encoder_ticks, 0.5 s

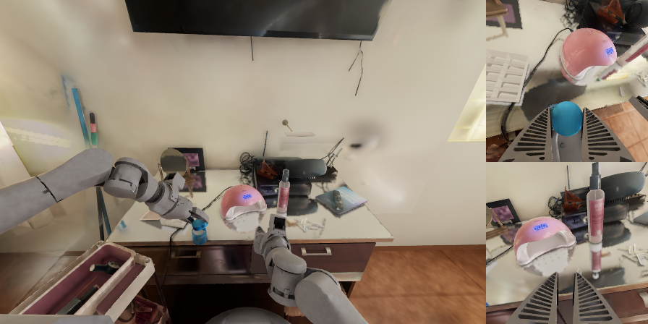R joints -92 -15 -32 -118 39 -28 -48, 315 -57 59, 86 4 -50, -6 -98 -18, 27. L joints 50 65 38 -107 -113 54 33, 318 189 107, 45 -35 -83, -22 -94 28, 56. Base. Camera -237 25 626, 89 0 -45, 0 -100 0
999,1874,1687,706,2493,1725,1505,27,2615,2784,2482,832,757,2665,2429,56,0,0,2048

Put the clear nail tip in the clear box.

999,2011,1677,771,2349,1685,1435,28,2594,2758,2514,796,807,2684,2505,45,0,0,2048
